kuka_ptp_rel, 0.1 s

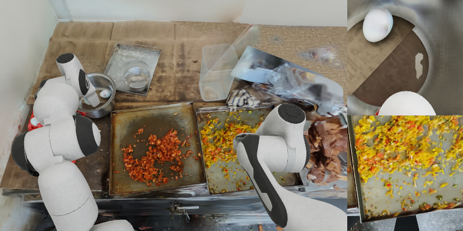R joints 0 -40 0 -158 1 119 45, 330 -267 319, 1 1 -100, 0 -100 -1, 78. L joints 17 36 1 -96 -1 131 107, 642 477 146, -2 -1 -100, -69 -72 2, 43. Camera 2 20 1164, 48 3 -88, 4 -100 -1

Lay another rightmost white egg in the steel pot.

L: PTP_REL {A1 0.02, A2 0.88, A3 -0.01, A4 0.10, A5 -0.01, A6 0.78, A7 0.03}
L: GRIP(40.3)
